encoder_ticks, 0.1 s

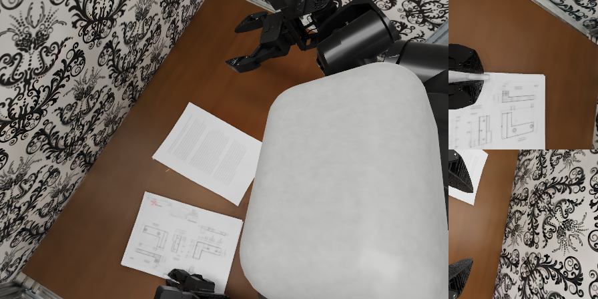R joints 20 -6 -28 -153 18 71 60, 367 -335 226, 76 23 -60, 25 -97 -4, 92. L joints 50 21 -6 -137 39 33 42, 225 242 23, 60 15 -79, 24 -97 0, 8. Camera 163 54 886, 12 -22 -97, -87 -49 0
2272,1980,1733,312,2248,2859,2730,92,2618,2282,1977,484,2492,2421,2523,8

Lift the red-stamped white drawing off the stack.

2272,1980,1733,312,2248,2859,2730,92,2618,2282,1977,484,2492,2421,2523,6
